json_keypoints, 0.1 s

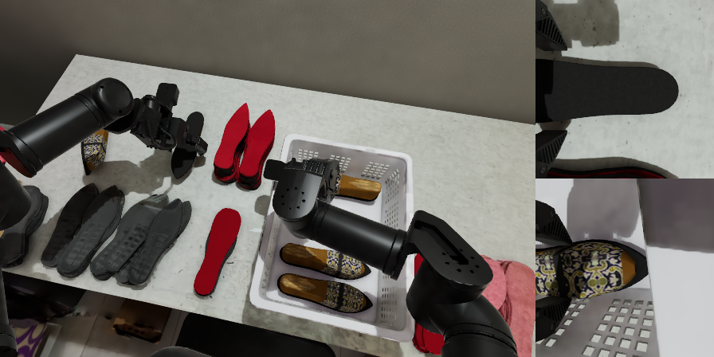R 555 -90 47, 38 -31 -87, 92 5 38, 61. L 550 360 30, 18 2 -98, 12 -99 0, 90. Camera 164 -8 801, 42 12 -90, 27 -96 0
{"right": {"points": [509.6, -53.1, 152.1, 517.9, -91.7, 31.8, 592.4, -87.9, 62.9]}, "left": {"points": [528.2, 357.5, 147.8, 557.0, 305.3, 30.0, 543.6, 414.5, 29.7]}}

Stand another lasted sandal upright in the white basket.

{"right": {"points": [508.5, -52.9, 149.9, 509.8, -91.9, 26.7, 598.1, -87.4, 63.5]}, "left": {"points": [527.5, 357.4, 145.9, 553.5, 326.1, 28.0, 545.3, 393.4, 27.9]}}
